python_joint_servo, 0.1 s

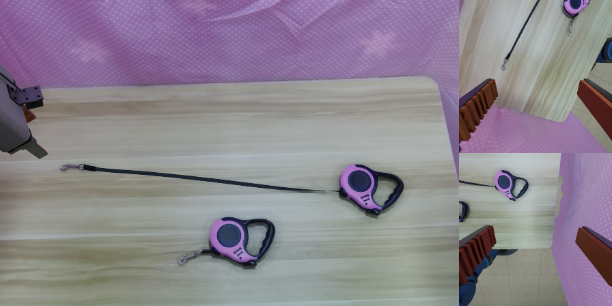R joints 41 67 -49 -74 -121 -151, 421 -383 354, 1 -2 -100, 2 -100 2, 68. L joints 147 -105 -32 -96 -123 -104, 453 306 325, -5 -25 -97, -90 -42 15, 68. Camera 86 4 1069, 41 0 -91, 0 -100 0
right.servo_j([0.710, 1.174, -0.857, -1.295, -2.107, -2.632])
right.gripper.move(0.068)
left.servo_j([2.571, -1.834, -0.561, -1.680, -2.139, -1.820])
left.gripper.move(0.068)

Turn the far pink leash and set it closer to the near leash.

left.servo_j([2.619, -1.843, -0.590, -1.902, -2.097, -1.736])
